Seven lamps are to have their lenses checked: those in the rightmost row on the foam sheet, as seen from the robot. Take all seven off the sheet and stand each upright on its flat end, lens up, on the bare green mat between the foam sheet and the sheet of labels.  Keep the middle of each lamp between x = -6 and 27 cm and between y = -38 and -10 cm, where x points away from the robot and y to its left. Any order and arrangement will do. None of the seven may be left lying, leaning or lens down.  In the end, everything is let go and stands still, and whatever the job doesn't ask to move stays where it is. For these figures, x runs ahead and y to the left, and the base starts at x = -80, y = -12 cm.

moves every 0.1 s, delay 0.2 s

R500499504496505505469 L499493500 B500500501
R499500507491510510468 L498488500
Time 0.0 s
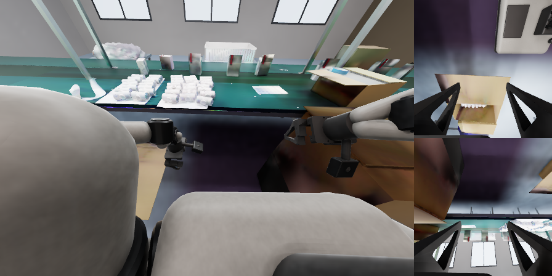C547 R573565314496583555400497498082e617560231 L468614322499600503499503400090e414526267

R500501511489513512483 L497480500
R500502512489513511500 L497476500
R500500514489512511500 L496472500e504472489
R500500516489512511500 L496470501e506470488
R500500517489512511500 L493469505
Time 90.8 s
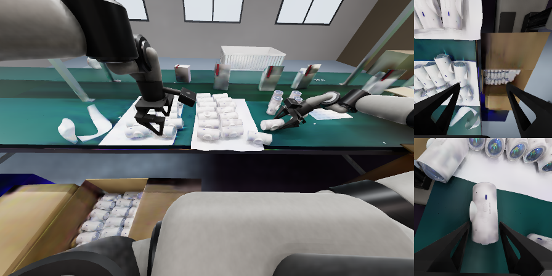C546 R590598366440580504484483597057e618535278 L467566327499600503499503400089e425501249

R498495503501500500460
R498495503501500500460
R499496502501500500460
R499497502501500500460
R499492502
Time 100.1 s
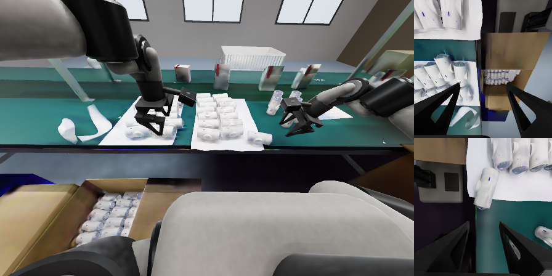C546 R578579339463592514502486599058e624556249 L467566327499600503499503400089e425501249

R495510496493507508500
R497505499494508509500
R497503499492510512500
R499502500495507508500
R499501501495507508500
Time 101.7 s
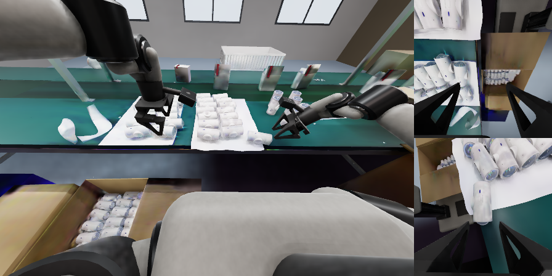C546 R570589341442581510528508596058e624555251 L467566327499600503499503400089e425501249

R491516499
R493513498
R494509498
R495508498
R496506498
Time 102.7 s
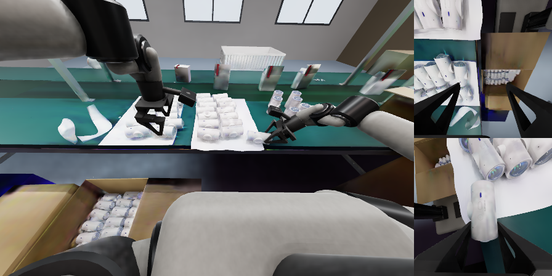C546 R566596341442581510527508596048e624554253 L467566327499600503499503400089e425501249

R499502498499499500460
R499496499
R499490499
R502476499
R506465500
R504471503
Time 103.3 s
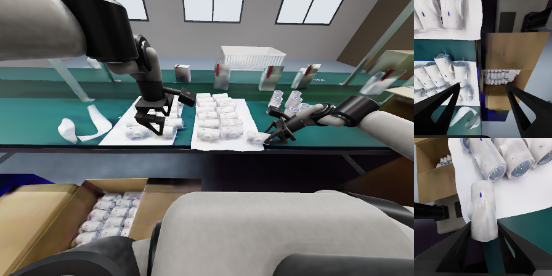C546 R566595339442581507526511596048e624553253 L467566327499600503499503400089e425501249

R503487504
R501496501
R501496500
R501496500
R501497500
R500498500
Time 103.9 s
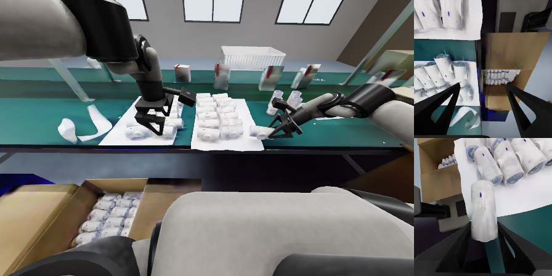C546 R567588340442581508526509596048e624552254 L467566327499600503499503400089e425501249

R500498500
R501498501
R501498501
hold
hold
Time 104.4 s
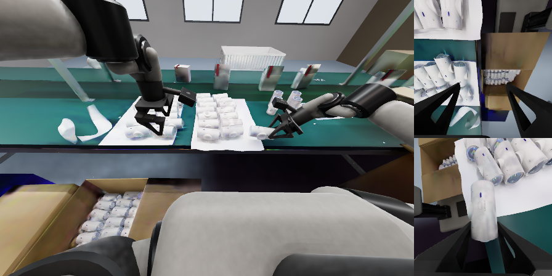C546 R567588340442581508526509596048e624552253 L467566327499600503499503400089e425501249

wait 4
R502495501503497497490
R505491502506493493490
R507485503510489490490
R507483503511488489490
R508482504510487489490
R510482504510487489490
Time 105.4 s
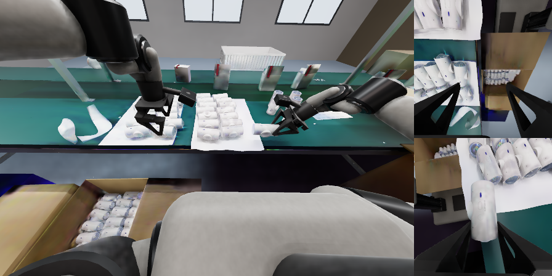C546 R570582341451586511514496599048e624551253 L467566327499600503499503400089e425501249

R513481505511488488490
R514480506511488488490
R515481507510488489490
R516481507510488489490
R517483508511488489490
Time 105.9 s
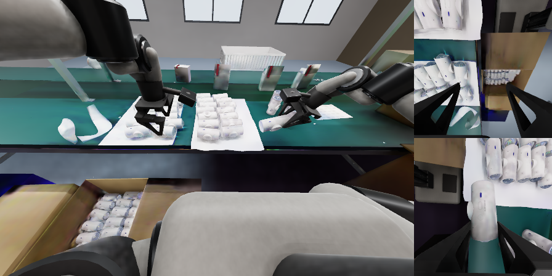C546 R576573343466593517488478597048e624551253 L467566327499600503499503400089e425501249

R518483508511488488490
R520486508510488488490
R520487509511488489490
R521491509511488489490
R522495509510489489490
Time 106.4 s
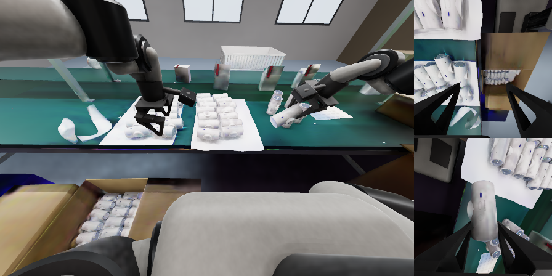C546 R587564348482594530459465584048e624551252 L467566327499600503499503400089e425501249

R523500510510489489490
R522505510510488489490
R519511509510488490490
R517516508510488490490
R514522506509488490490
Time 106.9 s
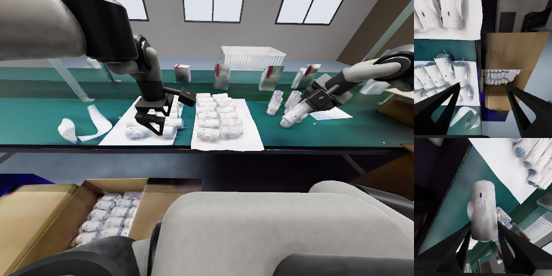C546 R598564352495589545434463566048e624554250 L467566327499600503499503400089e425501249

R511523505509488490490
R508522504509488490490
R505521502509487490490
R502521501509487490490
R500520500509487490490
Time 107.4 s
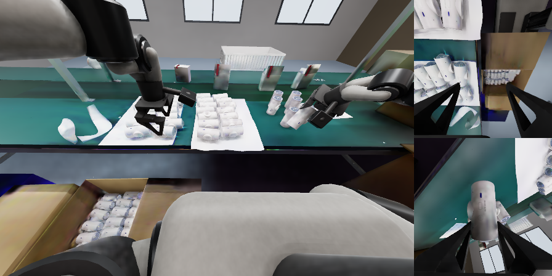C546 R604571355501581559417468546048e624558247 L467566327499600503499503400089e425501249

R500519500508487489490
R499516499508487490490
R497511499505491494490
R497510498504492495490
R497509499506491493490e497514495
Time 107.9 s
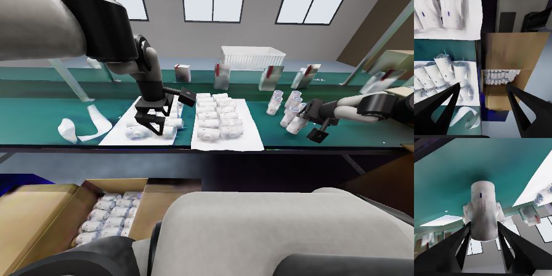C546 R606578356503571570406478525048e622564242 L467566327499600503499503400089e425501249

R497509498505491493490e496515494
R496506499506490493490
R497503501509489491490
R495506498506491494490
R496508497502495497490
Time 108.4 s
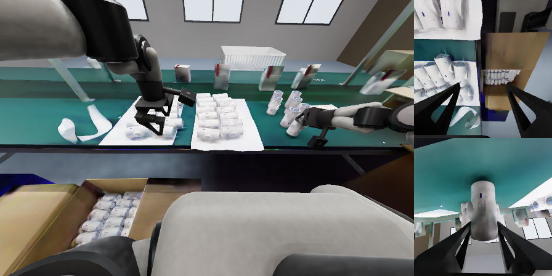C546 R606581356501561579401492508048e621568239 L467566327499600503499503400089e425501249

R496506499502495497490
R496503500502496499490
R496503499
R497502499
R496502499
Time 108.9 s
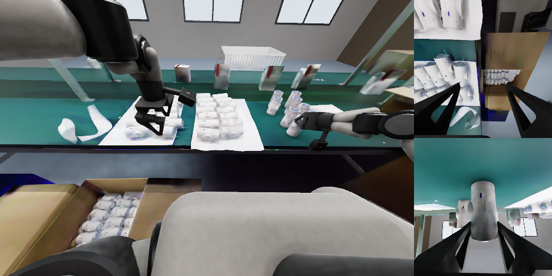C546 R606582356499559581400495502048e620570237 L467566327499600503499503400089e425501249

R496502499
R497502499
R497502499
hold
hold
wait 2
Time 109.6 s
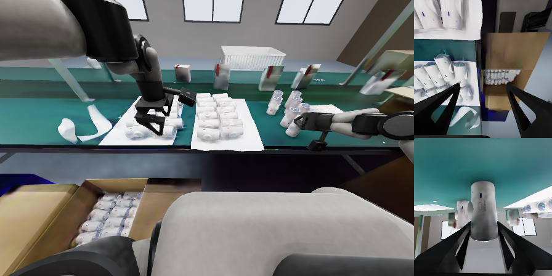C546 R606583356498559581400495501048e620570237 L467566327499600503499503400089e425501249

R500501500500500500521
R500501500500500500521
R500501500500500500518
hold
hold
hold
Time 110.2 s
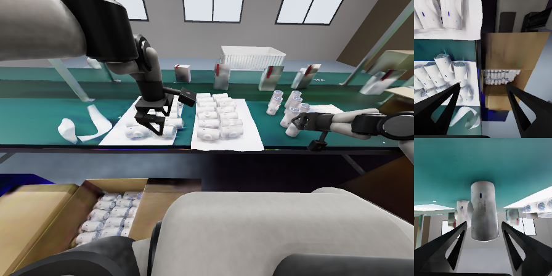C546 R605583356498558581400495501067e620571237 L467566327499600503499503400089e425501249

hold
R500487488
R500475476
R502467473
R503466477
R503457479
R505452480
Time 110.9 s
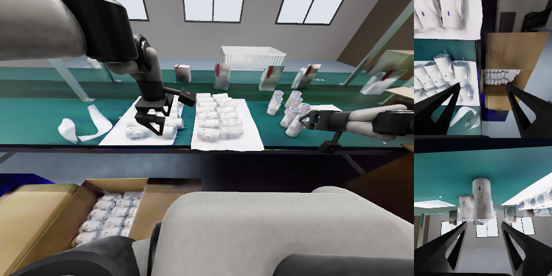C546 R604570345497559581400494500067e618572234 L467566327499600503499503400089e425501249

R504469489
R502490498
hold
hold
hold
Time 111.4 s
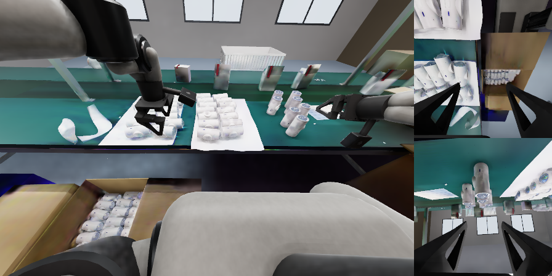C546 R606558341497557582400493501067e619570235 L467566327499600503499503400089e425501249

hold
hold
hold
hold
hold
hold
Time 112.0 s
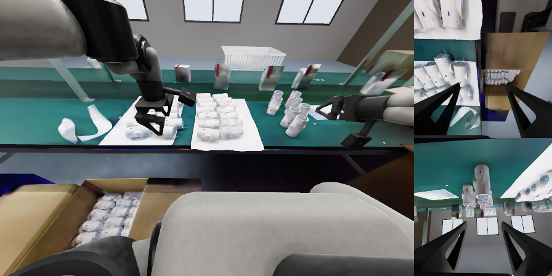C546 R606559340498558582400494501067e619570236 L467566327499600503499503400089e425501249

hold
hold
hold
hold
hold
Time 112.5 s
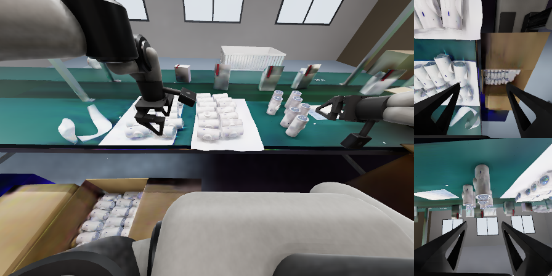C546 R606559340498558582400494501067e619570236 L467566327499600503499503400089e425501249

hold
hold
hold
hold
hold
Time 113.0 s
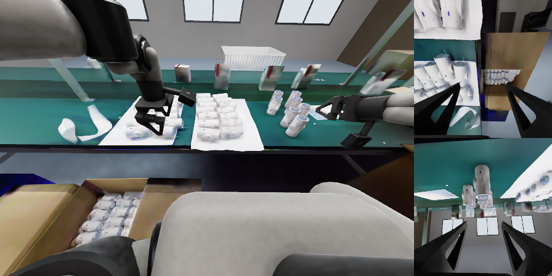C546 R606559340498558582400494501067e619570236 L467566327499600503499503400089e425501249

done
